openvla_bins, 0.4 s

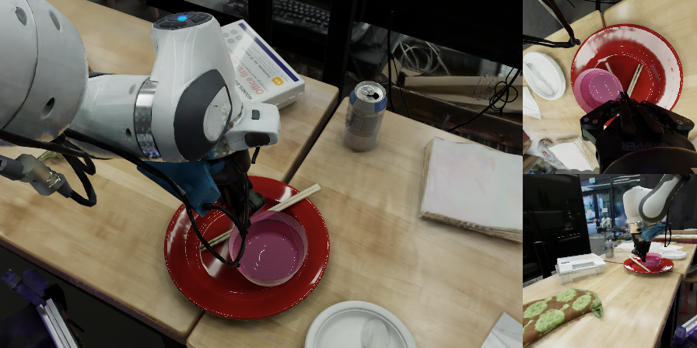R -30 76 798, 17 74 65, -67 -39 63, 3. Camera 719, 0 -62 -78

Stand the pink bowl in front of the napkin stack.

128 107 102 128 128 128 0
